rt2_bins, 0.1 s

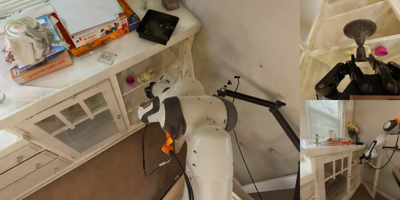R 575 -437 121, 55 -32 -77, 50 86 1, 40. Camera 176 13 1138, 31 -32 -90, -72 -69 0

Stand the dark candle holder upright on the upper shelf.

0 136 126 126 125 124 127 255
